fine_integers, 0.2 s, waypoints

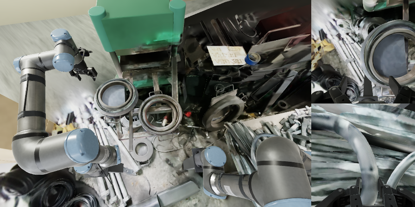R -199 -829 100, 7 0 -100, 93 37 6, 38. L 474 374 380, -4 5 -100, -5 -100 -5, 87. Camera -85 -47 1090, 46 0 -89, -4 -100 -2
-19873,-82940,10011,17303,25545,575,3813,47422,37364,37984,-30919,815,702,8714

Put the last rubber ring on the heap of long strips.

-19951,-82847,9205,17321,25544,603,4,47426,37361,37976,-30920,814,684,8737
